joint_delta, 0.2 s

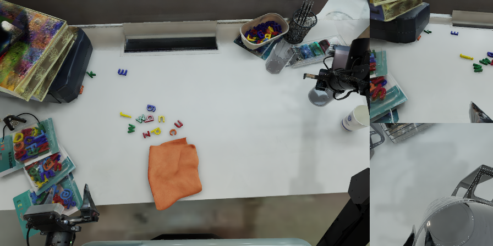R joints -15 126 117 -51 -1 0, 526 -448 109, 46 -13 -88, -27 -96 0, 9. L joints 3 3 1 -8 -1 -1, 241 306 117, 98 3 -20, 3 -100 3, 88. Camera 158 11 755, 37 -3 -93, -6 -100 0

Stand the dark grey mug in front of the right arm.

R537440417530503506491
